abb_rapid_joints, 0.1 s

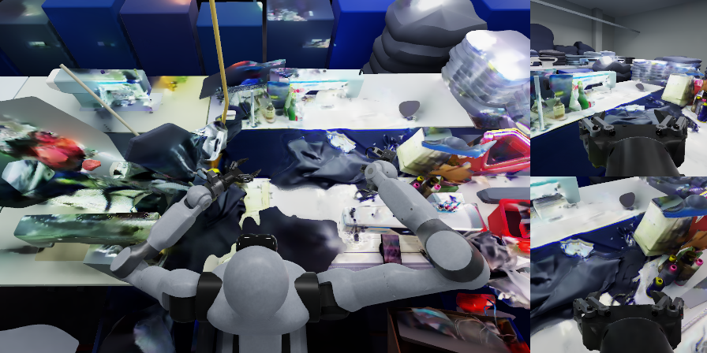R joints -67 -44 26 108 160 -21 37, 510 -500 309, 53 -35 -77, -48 -88 7, 90. L joints 26 -39 10 -110 -64 20 4, 583 28 277, 65 -75 -14, -74 -66 9, 90. Camera -144 -17 1298, 54 0 -84, -1 -100 0
T_ROB_R: MoveAbsJ [-67.1,-43.7,25.9,107.8,160.1,-21.1,36.8], vmax, fine, tool0;
T_ROB_R: g_MoveTo 89.8;
T_ROB_L: MoveAbsJ [26.2,-39.0,9.6,-109.8,-64.3,20.2,4.3], vmax, fine, tool0;
T_ROB_L: g_MoveTo 89.8;

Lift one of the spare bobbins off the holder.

T_ROB_R: MoveAbsJ [-64.8,-43.8,23.9,109.3,162.8,-18.0,40.8], vmax, fine, tool0;
T_ROB_L: MoveAbsJ [24.1,-40.7,10.9,-107.7,-63.6,19.8,9.5], vmax, fine, tool0;
